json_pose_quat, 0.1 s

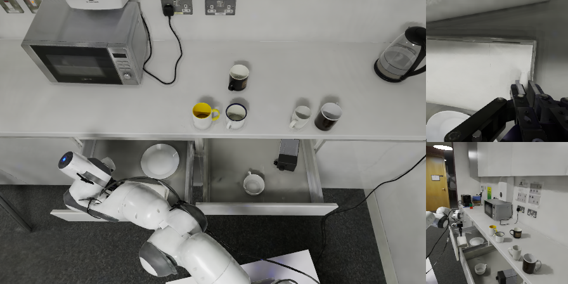R 571 441 -127, -10 -27 -96, 32 90 -29, 9. Camera 134 113 1073, 44 -10 -89, -21 -98 0
{"arm": {"position": [0.571, 0.441, -0.127], "rotation": [0.025, -0.166, -0.975, 0.145], "gripper": 0.009}}

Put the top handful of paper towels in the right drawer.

{"arm": {"position": [0.560, 0.424, -0.062], "rotation": [0.024, -0.168, -0.975, 0.145], "gripper": 0.000}}
